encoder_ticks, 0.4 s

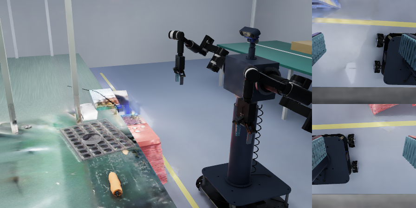R joints 31 3 -112 105 116 33, 336 -440 199, 2 2 -100, -7 -100 -2, 84. L joints -24 6 -110 79 -111 151, 372 441 153, 1 1 -100, 2 -100 -1, 84. Torso joints 54. Base. Camera 1254 1639 862, -31 -89 -34, -94 33 0
2399,2080,768,3241,3369,2426,84,1769,2121,797,2952,781,3764,84,54,0,0,2048

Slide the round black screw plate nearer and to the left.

2399,2080,768,3241,3369,2426,84,1770,2121,797,2951,782,3764,84,54,19,5,2048
